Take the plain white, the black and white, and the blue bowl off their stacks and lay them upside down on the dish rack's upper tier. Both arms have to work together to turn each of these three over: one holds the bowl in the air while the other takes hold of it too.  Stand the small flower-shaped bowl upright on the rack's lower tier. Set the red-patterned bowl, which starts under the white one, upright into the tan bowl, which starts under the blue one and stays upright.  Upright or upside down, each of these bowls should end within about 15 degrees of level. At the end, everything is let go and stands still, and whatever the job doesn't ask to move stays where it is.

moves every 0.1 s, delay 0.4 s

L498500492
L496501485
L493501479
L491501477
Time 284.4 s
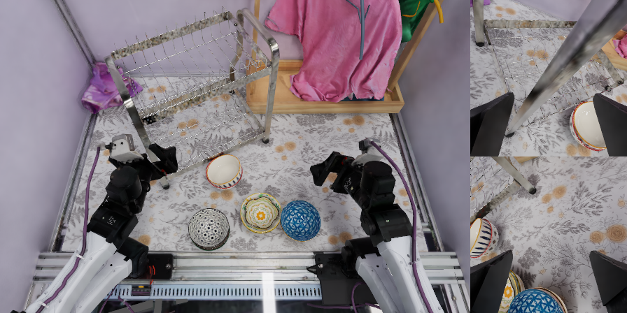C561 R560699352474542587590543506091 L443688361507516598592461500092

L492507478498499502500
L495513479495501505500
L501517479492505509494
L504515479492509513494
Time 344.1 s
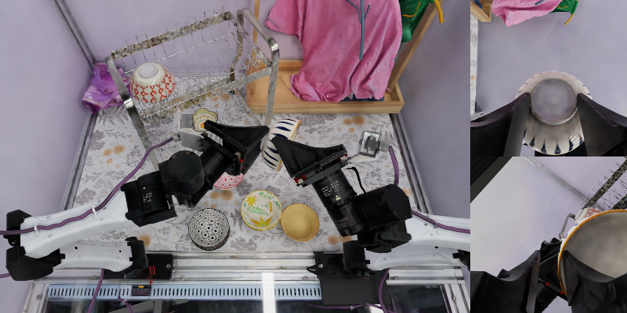C561 R517623327451465580525582551028 L511636339562502578506400498055

R473557497525508453500 L454433578526485530490
R468563499527506449500 L455432570527490532490
R466568498528501447500 L452444569526492537490
R466569498528497446500 L450456569524494541490
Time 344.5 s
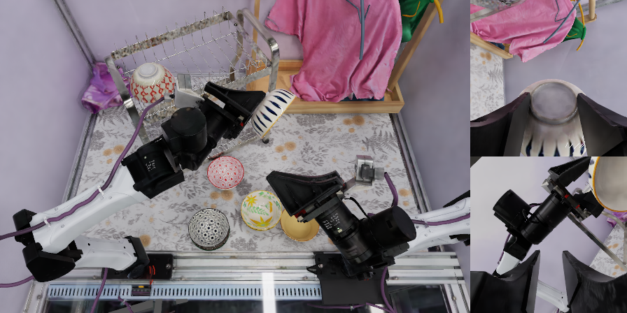C561 R513630313438466571531572562028 L506629361549505587532406487054

R469568499526493447500 L447476563519496545490
R471565499523491449500 L445489556515498547490
R474562498520487452505 L447500538511500544490
R477563498517485453505 L450502525508501539490
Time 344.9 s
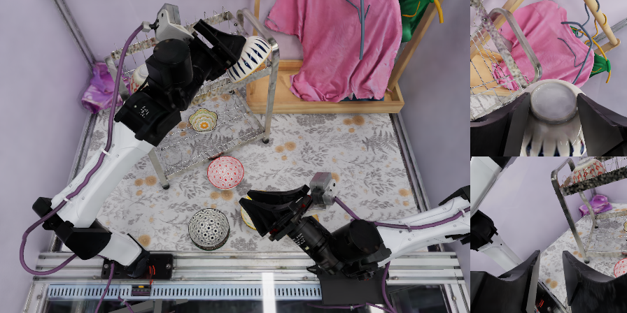C561 R501647308425480563554537576028 L494616387538501592565429474054

R481566498512482454500 L457499511506501532490
R483566498508481454500 L462491505507500525490
R486568497503480457500 L466486501507499519490
R489568497500480460500 L468484500507498515490
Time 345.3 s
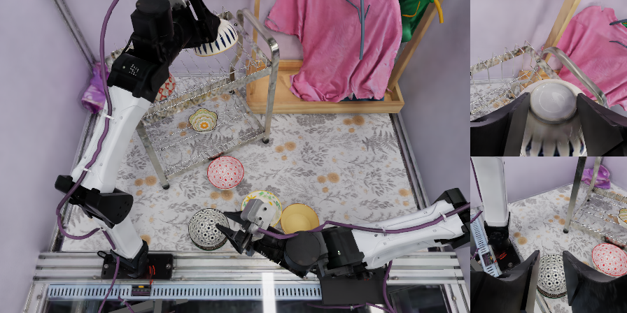C561 R487670304413510549548492587030 L480620407535512593590468470054

R494560499499484469500 L474478500508497509490
R496549502499488477500 L481475500509496504490
R497529507501493489500 L486472499509495500490
R495513512503498497500 L488470499510495497490
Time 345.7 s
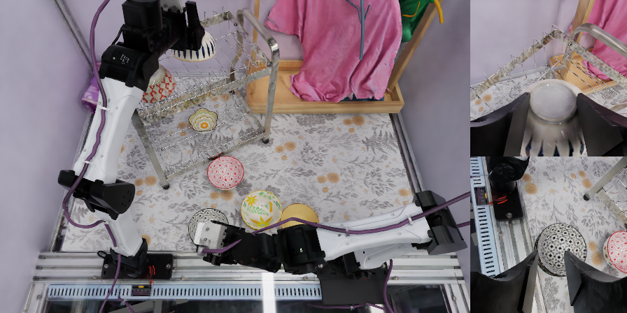C561 R479694300418549529518474595032 L471626410535525590594494466054

R495497515505501503500 L488469499510495496490
R495489517507502505500 L489468500510495496490
R497487518507503505500 L489468500510495496490
R499488519508503504500 L491469499510495496490
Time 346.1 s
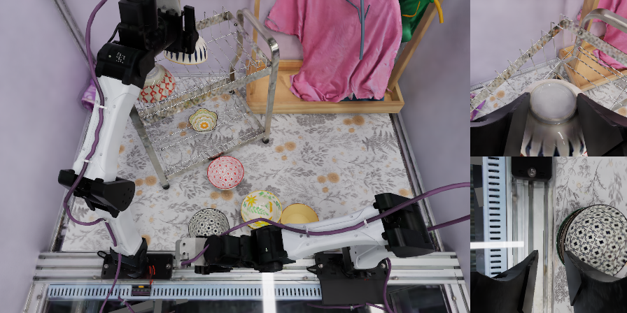C561 R478714296432572513497479598032 L468628410534529589593502464054

R500489520508504504500 L493476499508496496490
R500489520508504504500 L495485498505497497490
R501490518507504503500 L497490496502498498490
R502491515506504502500 L498495496
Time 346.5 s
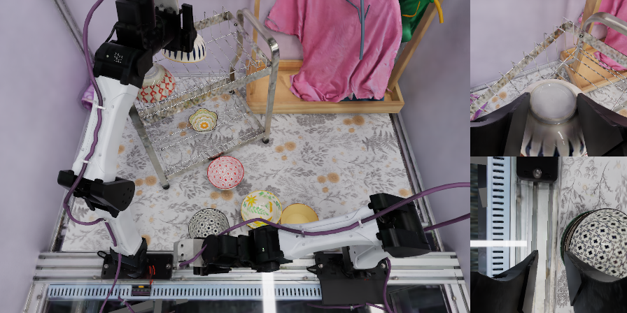C561 R477715295431572511495480598032 L467626411533526591594502465054

R503493510504503502500 L499499497
R503495505503502501500 L500502498
R502498502 L501502498
L501502498
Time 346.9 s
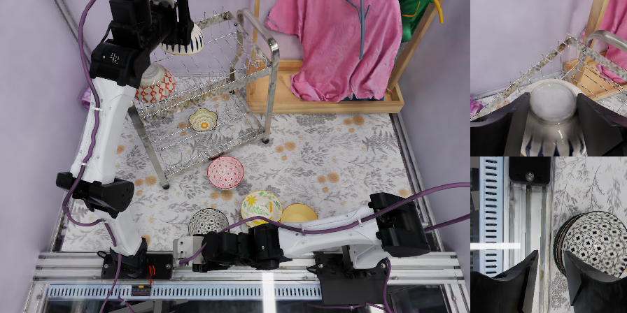C561 R476714298430570514496477597032 L466621411531519593595502468054

R500502499 L501502498
R500502498 L500502498
R500502498 L501503499
R500502498 L501503499
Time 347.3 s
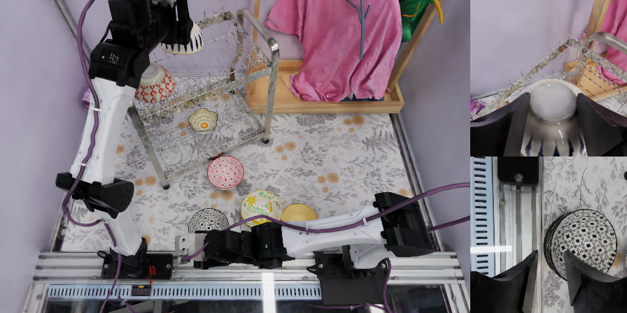C561 R476712300429568518499473596032 L465620411531519593595502469054

R500502498 L501502499
R500502499
hold
L501502501
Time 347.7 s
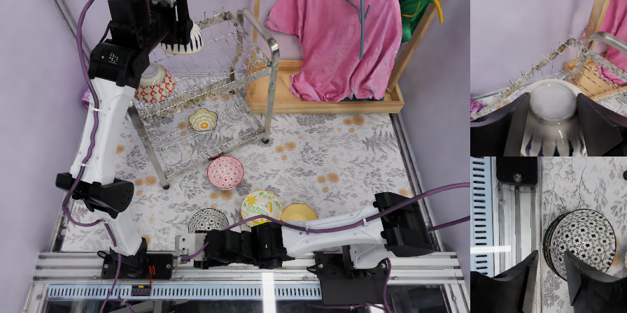C561 R476712300429568519499473596032 L465620411531519593595502469054

L501502501
R499508501 L502514504498501501490
R498514503 L504526506497501501490
R497518504 L504538508496501502490
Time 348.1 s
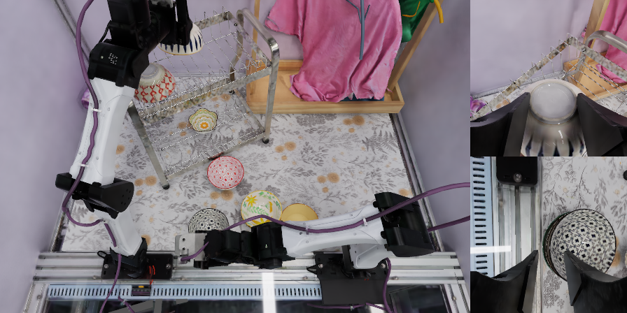C561 R476712300429568519499473596032 L465620410531520593595502469054

R497522505 L504541510497501502490
R497520505499499499500 L503527509
R495517504 L502514508504500499490
R495510503 L501504505506500499490
R496506501 L501507504504500499490
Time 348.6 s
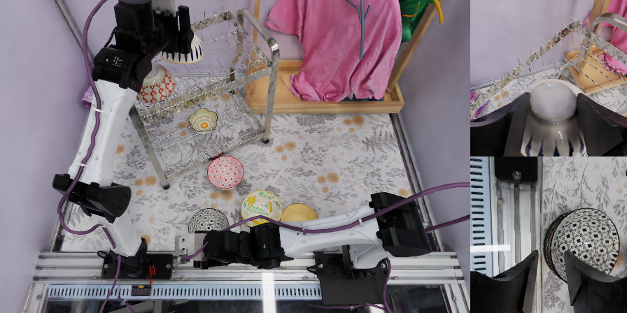C561 R476715301430569519499473596032 L465630411530527592595502469054

R497503500 L501510504503500500490
R498503500 L501513505
R498503500 L501513505
R499503500 L501512505
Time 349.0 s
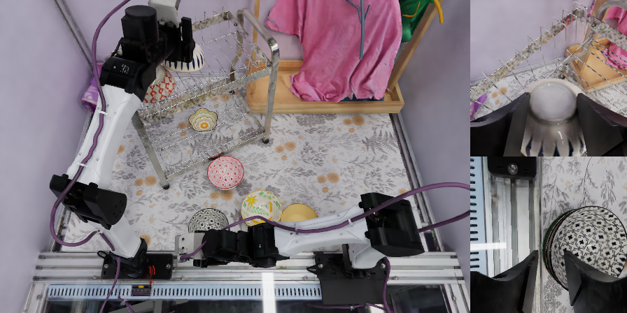C561 R476720302431570519499474596032 L465636412530527592595502469054

R499503500 L501512505
L501512504
L501512504
L501512504
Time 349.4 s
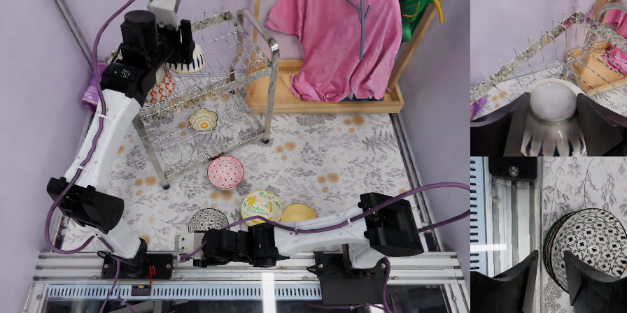C561 R475720302430570518499474597032 L465636412530524592595502469054

L501512503
L500511502
L500511501497500501490
L500511500497500501490
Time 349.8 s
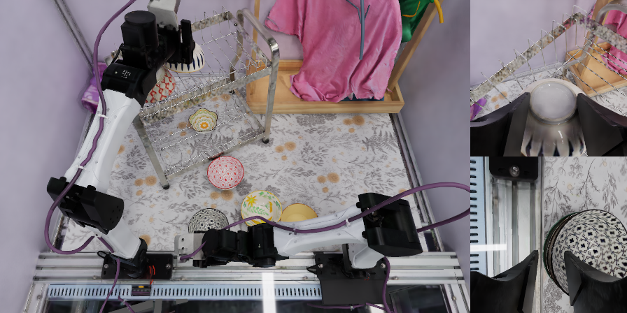C561 R475720302430570517498474597032 L465636412530523593595502469054

L500511500497500501490
L500510500497500501490
L500510500496500501490
L500510500496500501490
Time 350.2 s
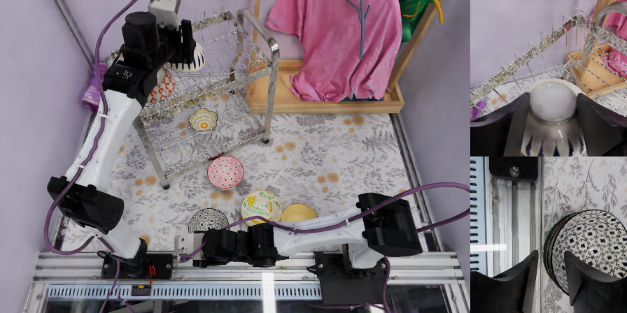C561 R475720302430570517498474597032 L465637413530522593595502469054

L500510500496500501490
L500509500496500501490
L500509500496500501490
L500509500496500501490
L500509500497500501490
L500509500497500501490
L500509500497500501490
L500508500497500501490
L500508500497500501490
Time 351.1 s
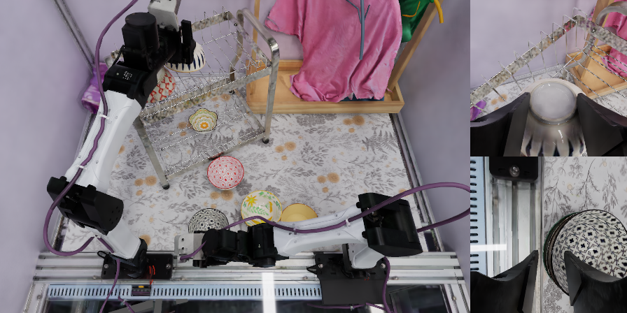C561 R475720302430570517498474597032 L465637413530521593595502469054

L500508501
L500507501
L500507501
L500507502
L500506502
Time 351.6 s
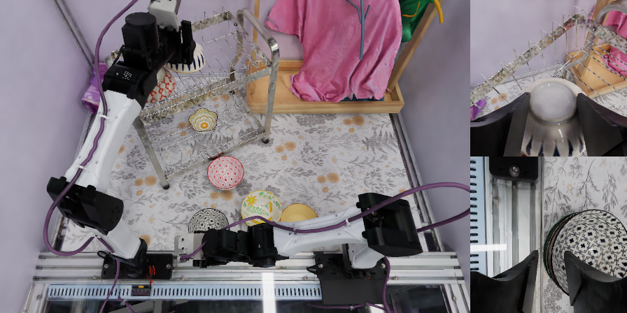C561 R475720302430570517498474597032 L465637412530522593595502469054

L501506502
L501506502
L500506501
L500505501
L500503501
L500503501
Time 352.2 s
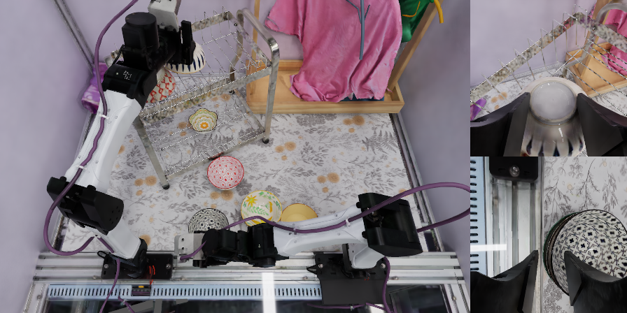C561 R475720302430570517498474597032 L465637412530523593595502469055

L500503501
L500503500
L500503500
L500503500
L500503500
L500503501
R501499500501500500468 L500502501499500500514
R501499500501500500468 L500501500499500500513
R501499500501500500479 L500501500499500500512
R501500499 L500489500504500499500
